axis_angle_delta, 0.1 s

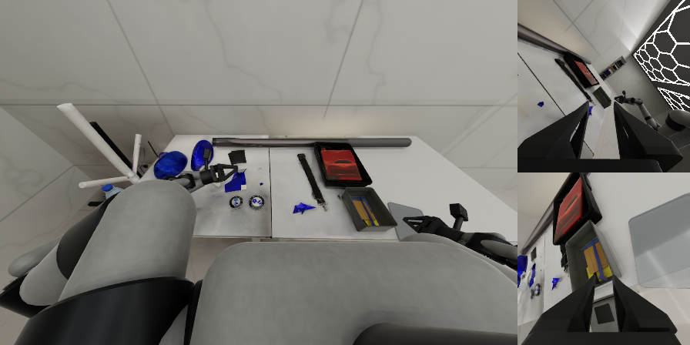R 309 -508 121, 75 12 -65, -33 -78 -53, 27. L 490 159 227, 34 -94 7, -62 -16 77, 39. Base. Camera 64 60 648, 69 0 -72, 0 -100 0

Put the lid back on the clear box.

right position: -1.5 -1.2 0.3; rotation: 0.59 -0.57 -0.57 7.8; gripper: 2.8
left position: 0.0 0.0 0.0; rotation: -0.30 -0.61 -0.73 0.1; gripper: 4.0
base: 0.0 0.0 0.0
